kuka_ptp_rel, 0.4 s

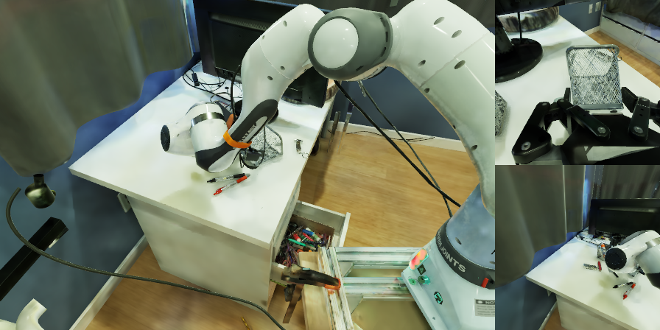R joints 41 63 24 -81 -73 89 -28, 473 398 59, 50 -69 -52, -82 -58 -1, 82. Camera -293 417 712, 72 1 -69, 0 -100 -1

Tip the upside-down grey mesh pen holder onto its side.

PTP_REL {A1 0.45, A2 -0.20, A3 -0.63, A4 -0.05, A5 0.53, A6 0.35, A7 -0.07}
GRIP(88.0)
